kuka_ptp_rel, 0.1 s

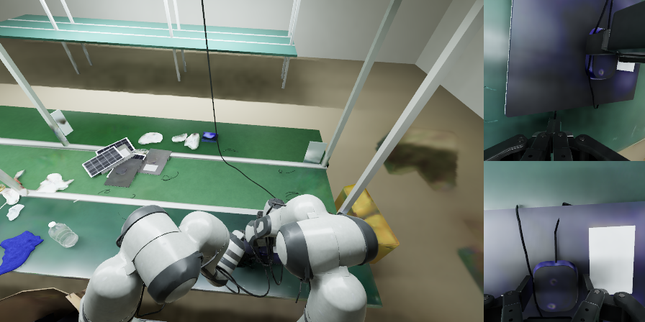R joints 9 18 3 -144 3 157 9, 425 -180 25, -8 1 -100, -1 -100 -1, 63. L joints -51 24 5 -137 -107 154 44, 325 -118 22, 0 -58 -81, 17 -80 57, 2. Camera -53 -59 1114, 70 3 -71, 8 -100 4

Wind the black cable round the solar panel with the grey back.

R: GRIP(62.1)
L: PTP_REL {A1 0.00, A2 0.01, A3 0.00, A4 0.01, A5 -0.07, A6 0.01, A7 0.05}
L: GRIP(1.8)
